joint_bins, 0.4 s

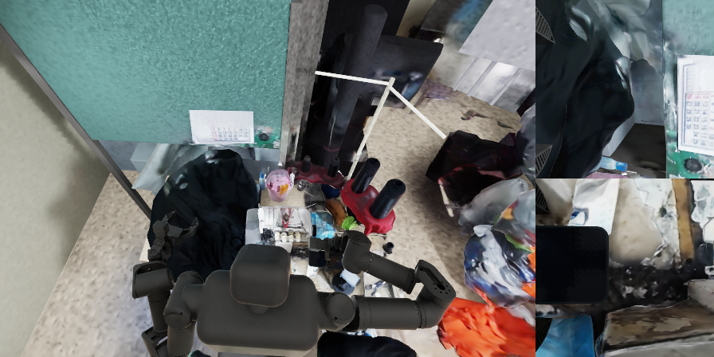R joints 89 -92 -72 -149 -20 55 52, 270 -265 8, 1 20 -98, 100 -3 0, 94. L joints 23 10 49 -159 28 61 -35, 373 343 188, 94 -24 -26, -25 -97 0, 94. Camera -129 -23 1232, 56 2 -83, 6 -100 1

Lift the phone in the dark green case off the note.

129 126 129 129 127 129 124 255 128 128 128 128 128 128 128 255
